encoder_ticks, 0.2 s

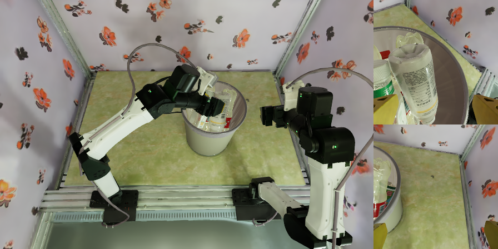R joints 6 54 96 -80 10 -7, 196 -315 405, 80 -9 -60, 3 -98 19, 93. L joints -57 97 111 -47 8 -18, 251 -101 369, 34 -75 -56, -74 -58 33, 70. Camera -180 -1 942, 51 -1 -86, -2 -100 0
2112,2657,3142,1143,2163,1974,93,1402,3154,3309,1509,2141,1847,70

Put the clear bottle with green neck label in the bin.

2112,2657,3142,1143,2163,1974,93,1360,3164,3381,1419,2125,1931,85
